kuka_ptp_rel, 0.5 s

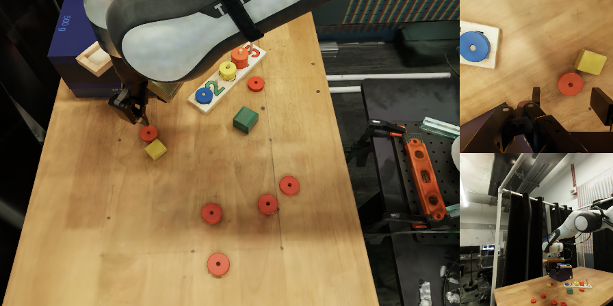R joints 16 34 -18 -90 14 124 17, 703 11 74, 2 2 -100, 42 91 3, 54. Camera 545 335 554, 2 -45 -89, -100 -6 0

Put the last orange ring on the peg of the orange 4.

PTP_REL {A1 0.05, A2 4.56, A3 0.36, A4 0.16, A5 1.99, A6 4.22, A7 1.21}
GRIP(53.5)
